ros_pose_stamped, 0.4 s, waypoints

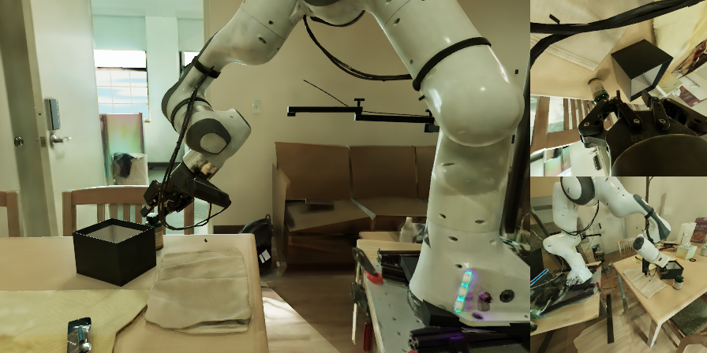R 670 -191 136, 68 10 -73, 37 82 44, 52. Camera 249 616 434, 15 -96 -22, -99 -16 2
pose: {position: {x: 0.6696, y: -0.1908, z: 0.1356}, orientation: {x: 0.261, y: 0.893, z: 0.151, w: 0.334}}
gripper: {position: 0.0521}

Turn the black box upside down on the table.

pose: {position: {x: 0.6758, y: -0.1834, z: 0.1456}, orientation: {x: 0.134, y: 0.866, z: 0.079, w: 0.475}}
gripper: {position: 0.0465}
